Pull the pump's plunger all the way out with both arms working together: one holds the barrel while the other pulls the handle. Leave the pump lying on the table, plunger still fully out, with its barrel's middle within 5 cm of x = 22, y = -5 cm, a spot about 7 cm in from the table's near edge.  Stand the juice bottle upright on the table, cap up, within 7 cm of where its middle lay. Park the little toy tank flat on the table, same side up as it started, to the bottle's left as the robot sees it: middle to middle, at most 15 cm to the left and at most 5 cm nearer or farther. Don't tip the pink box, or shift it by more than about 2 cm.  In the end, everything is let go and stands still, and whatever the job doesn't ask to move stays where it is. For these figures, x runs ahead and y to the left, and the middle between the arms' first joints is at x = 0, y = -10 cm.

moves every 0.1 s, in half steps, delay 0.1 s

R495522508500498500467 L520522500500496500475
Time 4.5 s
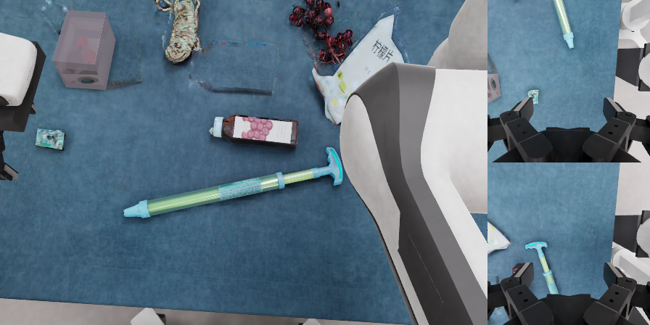C568 R554637305502600498494498400085e546552189 L429638315500600499491499400085e420552198

R487544519500494500467 L540544503500494500475
R484562527500492500471 L556560504500492500478
R489538519500496502481 L535536505500496500487
R491530515502496502490 L528530504502496500500
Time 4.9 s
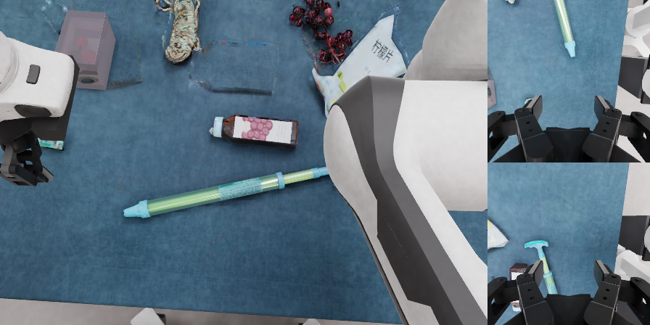C568 R552646308502600498498498400058e546550194 L437646315500600498495498400062e421551201

R487536517502494502500 L536538503502492500500
R482558524500492500500 L554558502500492500500
R489540519 L537538505
R491532519502496500500 L531530508500496500500
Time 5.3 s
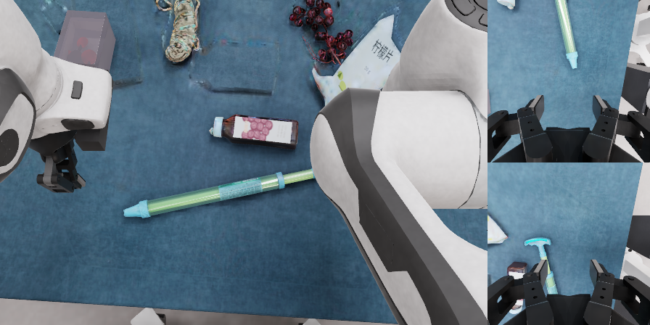C568 R549654311501600498502498400052e547547201 L445655315499600499500499400060e422549206

R489534519502494502500 L536536503502492500500
R484558523500494502500 L554558502500492500500
R489540517 L534540503
R489532519502496500500 L529530506500496498500
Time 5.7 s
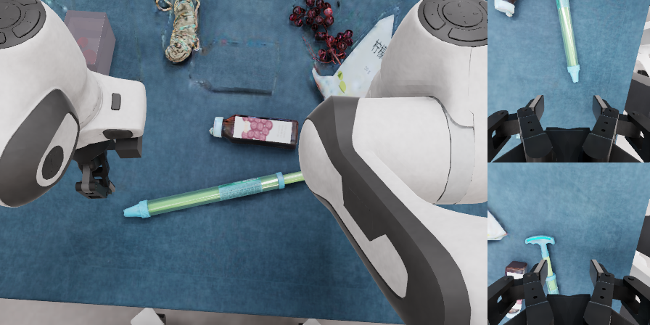C568 R547663315501600498506498400052e547545210 L452663315499600499504499400060e424546214

R485534517502494500500 L537536505502492500500
R482558524500492500500 L554558502502492500500
R491542517 L536540503
R493532519502496500500 L531530506500494498500
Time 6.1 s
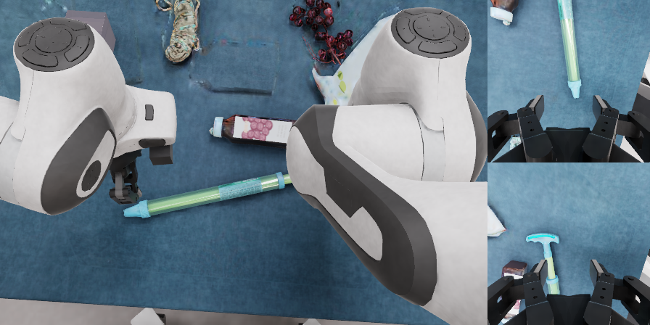C568 R545671318501600498510498400052e547544220 L460671316500600499508499400060e427545223

R489534519502494500500 L537534505500492500500
R484556523500492500500 L554558502500494500500
R489542517 L536540503
R491532519502496500500 L529530506500494500500
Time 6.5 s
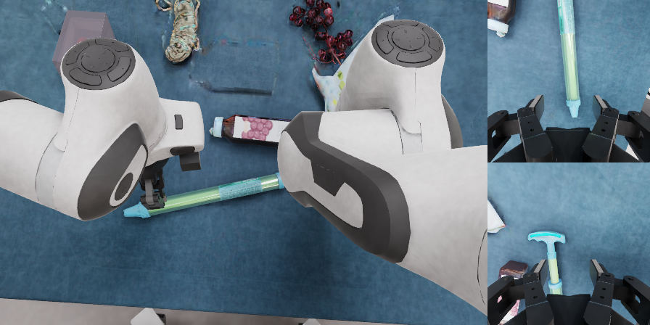C568 R543679322501600499514499401052e547544230 L468680316500600499512499401060e430544233

R489534519502494500500 L535534505500492502500
R486554521500492502500 L550554502500494502500
R489542519 L535540505
R493524517 L521524508502496500500
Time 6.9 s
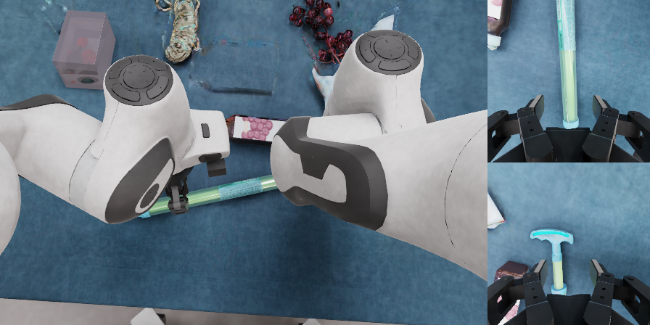C568 R541688325500600499518499402052e547545240 L476688316500600499517499401060e433545244

R493518513502496500500 L518518505
R491528511 L526528500500496500500
R493528511 L522526502
R495516510 L514516505
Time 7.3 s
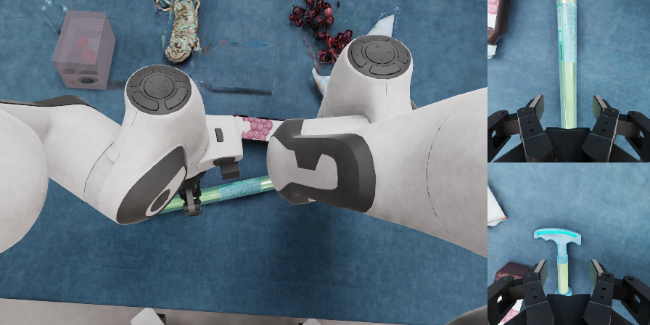C568 R539692327500600500520500402052e546547247 L480692317500600500519500402060e435546250

R497510508500498500500 L512512503502498500500
R494512506 L512512501
R496514506 L512512501
R496514506500498500500 L512512501500498500500
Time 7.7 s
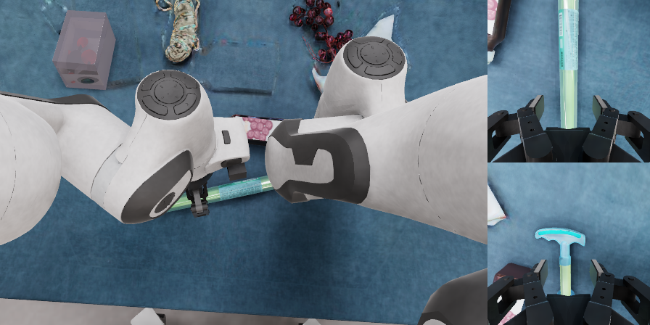C568 R539694329500600500520500402052e546548250 L482695317500600500521500402060e436547254

R496512506 L512512501
R496508504 L508508501
R496504504 L502502502
hold
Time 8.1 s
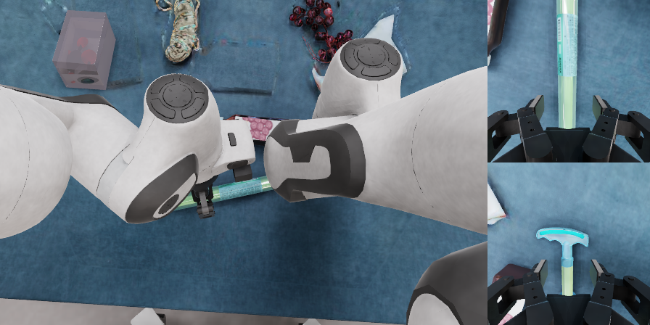C568 R538696329500600500521500402052e546549252 L484696317500600500521500402060e437548257

hold
hold
R500518500 L500516500
R500532502 L500530500
R500536502 L502538502
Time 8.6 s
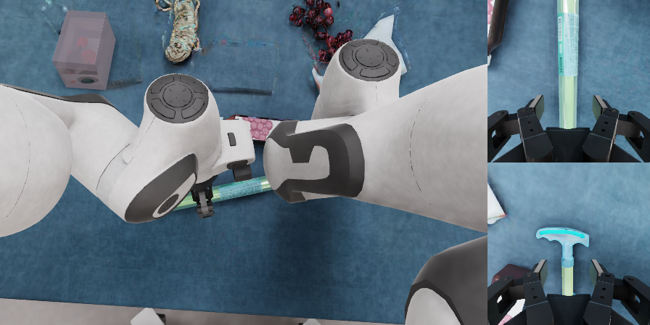C568 R538697329500600500521500402052e546549253 L484697317500600500521500402060e437548257

R500520504 L502522504
R502510502 L502512504
R502512500 L502512502
R502518500 L500518500
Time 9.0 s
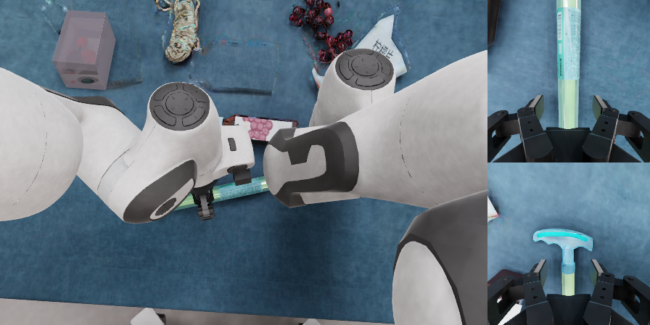C568 R538702330500600499521500402052e546551258 L484702318500600500521500402060e438551263

R500518502 L502518502
R500514502 L502516502
R500514502 L502516502
R500512500 L502514502
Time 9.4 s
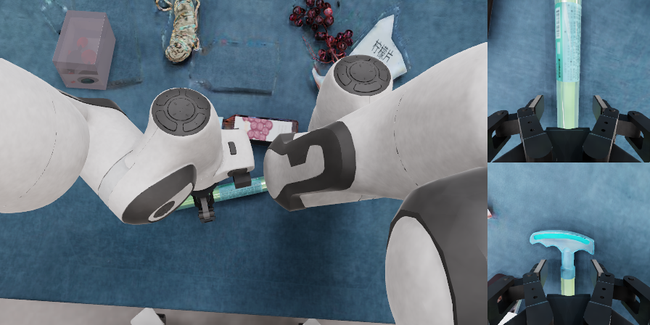C568 R538705329500600499521500402052e546552261 L484705317500600500521500402060e439552266

R500506502 L500508502
hold
hold
hold
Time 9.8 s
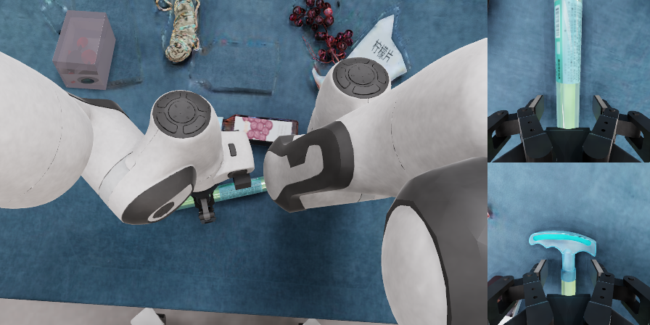C568 R538707330500600500521500402052e546553263 L484707318500600500521500402060e439553268

hold
R502500500500500500460 L502500500500500500460
R500500500500500500460 L502500500500500500460
R500500500500500500460 L500500502500500500460
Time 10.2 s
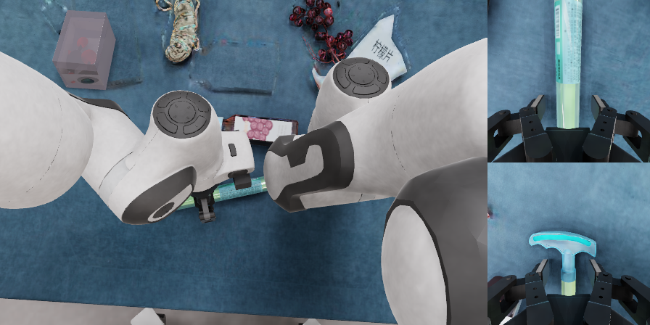C568 R538707330500600500521500402044e546553263 L484707318500600500521500402052e439553268

R500498498500500500461 L500500502500500500460
R500498500500500500470 L500500500498500500461
R500498500500500500480 L500500500498500500470
R504486498500500500482 L500486498500500500473
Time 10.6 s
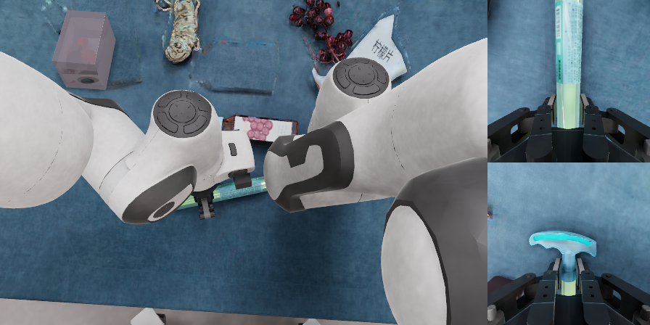C568 R538707330500600500521500402018e546553262 L484707318500600500521500402027e439553267

R508474493500500500482 L500474496500502500473
R530466478500506500482 L497466484500506500473
R549468462500510500490 L490468473498510500490
R540484473500506500490 L490482479500506500490
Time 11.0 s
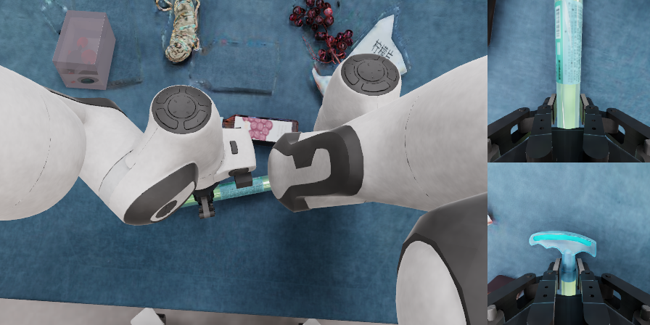C568 R542702327500600500518500402018e547550257 L484702316500600500518500402027e438551263

R536494473500504500490 L490492479500504500490
R542500469500506500490 L492498479500506500490
R563500455500510500490 L492498471500510500490
R565496455502508502490 L492494471500508500490
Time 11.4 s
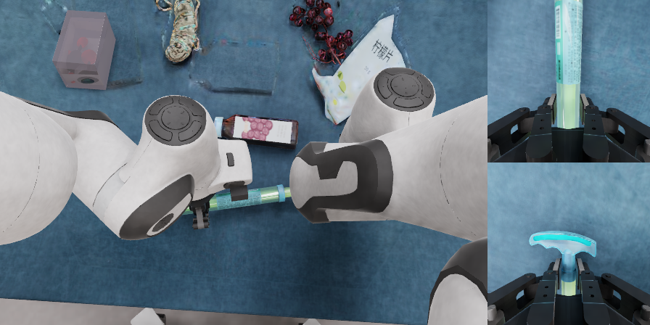C568 R549700322500600499514499401018e549548252 L483701312500600500514500401027e437549259

R557498457502506502490 L490496471500506500490
R557500457502506500490 L490498471500506500490
R561500457500506500490 L490498471500506500490
R561500459500506500490 L492498471500506500490
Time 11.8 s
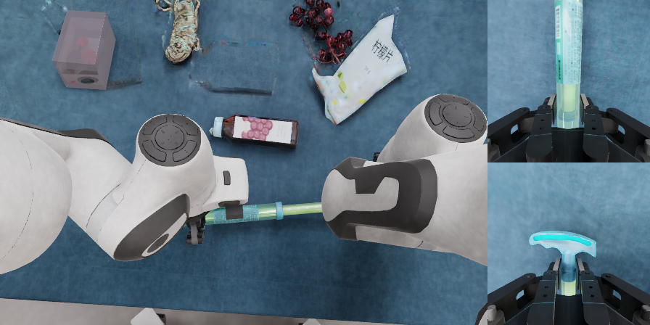C568 R563700311500600500507500400018e552546245 L481700305500600500507500400027e437547253

R561498459 L492496471
R559498459502504500490 L492496471502504500490
R559500457502504500490 L490498471502504500490
R561500457500504500490 L490498471500504500490
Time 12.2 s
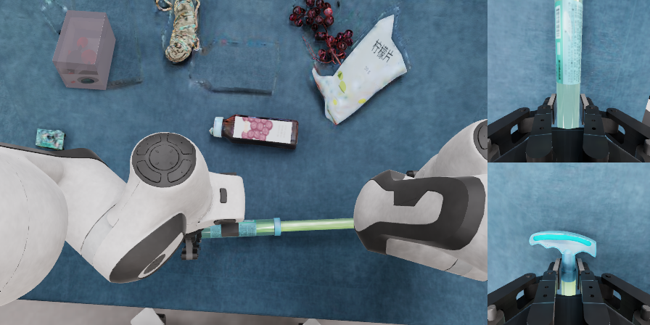C568 R575700303500600500504500400018e554546241 L480700299500600500504500400027e437546249

R561500457500504500490 L492498471500504500490
R561500459 L492498473
R557500459502504498490 L492500473500504500490
R536500475 L493500483
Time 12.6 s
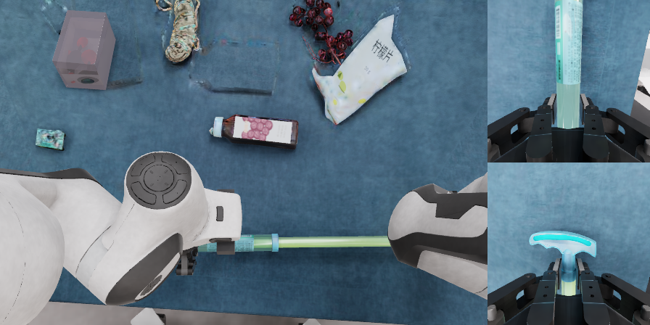C568 R587700294499600500500500400018e557545237 L479700293500600500501500400027e437546245

R529504482 L493502487
R527506484 L495506486
R532510479 L495508484
R527512484500500500490 L497510488502502500490
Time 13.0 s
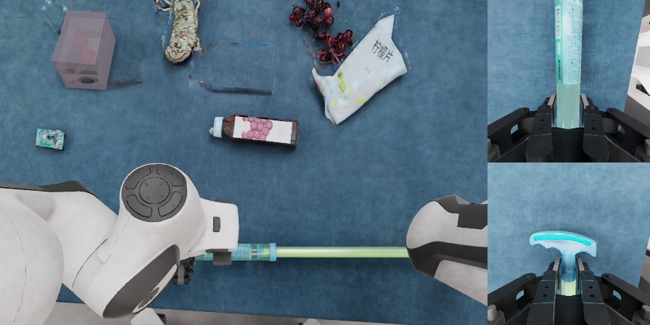C568 R593701290500600500499500400018e559545237 L478701290500600500499500400027e437545243

R517512489 L498510494
R511510493 L496508496
R510510497 L496508498
R508512497 L498510498
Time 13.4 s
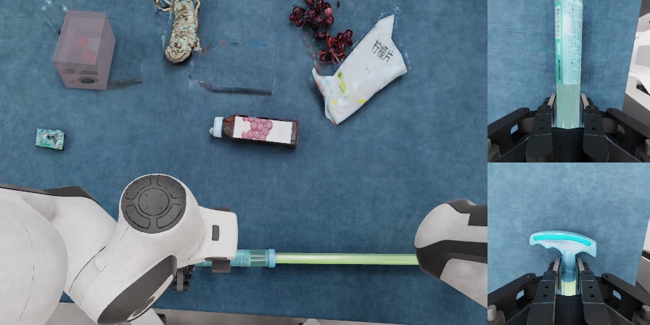C568 R596703287500600500499500400018e560546239 L478703289500600500499500400027e438546246

R510516497 L498514498
R510516497 L498514498
R510510499 L496508500
R508508501 L494506502
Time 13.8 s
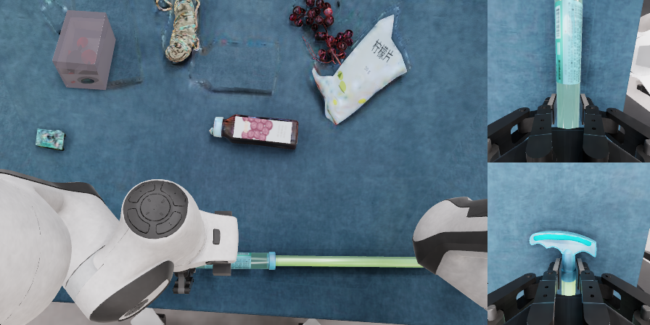C568 R597705286500600500499500400018e561547242 L478706288500600500499500400027e438547250

R506506502 L494504502
R506506502 L494504502
R508502501 L494502500
R506500502 L494500502
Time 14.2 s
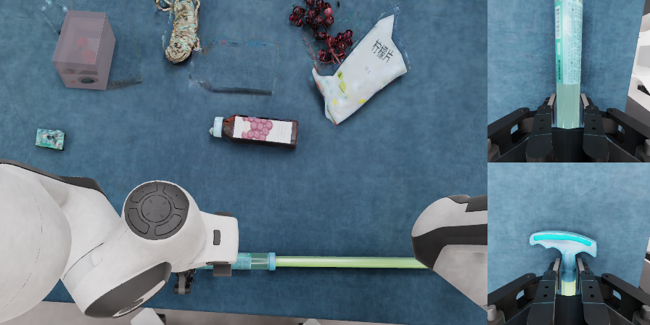C568 R597706286500600500499500400018e562547244 L478706288500600500499500400027e438547252

R506500502 L494500500
R506500502 L494500500
R506500500 L494500500
R506500500 L494500500
R506500500 L494500500
R506500500500500500540 L494500500498500500535
R506500500500500500540 L494500500498500500535
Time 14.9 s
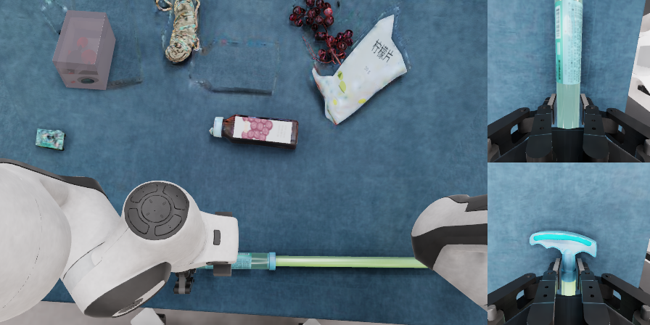C568 R597706287500600500499500400018e561547243 L478706288500600500499500400027e438547251

R506456502500502498540 L494464500500500500535
R498412500500502498540 L502428502502500500528
R467392517499504492532e437478338 L485410509500504500519e459480341
R444408529499504486523 L469418518498506500511
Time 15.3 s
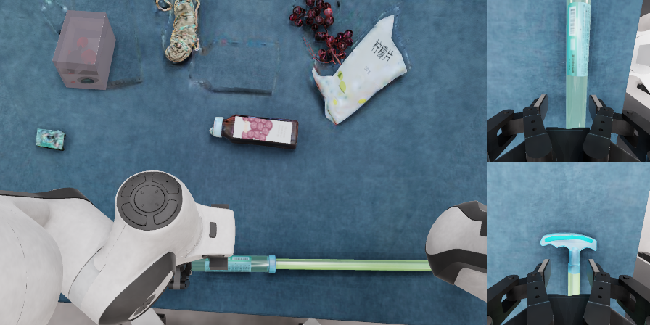C568 R598695288502600501498501400050e558545232 L477699290500600501498501400056e436545241

R429468542497504486514 L455468534
R435498541497504490505 L457500538498504500500
R443506539497504492500 L462508533
R464502525 L480502522
